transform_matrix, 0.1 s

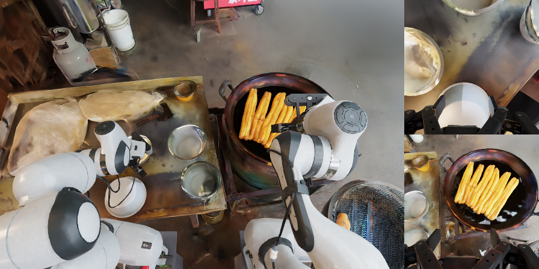R 348 -304 448, 48 1 -88, 0 -100 -2, 90. L 325 298 162, -2 -7 -100, -72 -69 6, 80. Camera -95 -13 1162, 52 2 -86, -1 -100 -2
right matrix: 0.880 -0.003 0.475 0.348 -0.011 -1.000 0.014 -0.304 0.475 -0.018 -0.880 0.448; gripper: 0.090
left matrix: 0.690 -0.724 -0.019 0.325 -0.723 -0.687 -0.070 0.298 0.037 0.062 -0.997 0.162; gripper: 0.080

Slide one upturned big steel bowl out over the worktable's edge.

left matrix: 0.617 -0.785 -0.061 0.321 -0.787 -0.615 -0.044 0.303 -0.003 0.076 -0.997 0.132
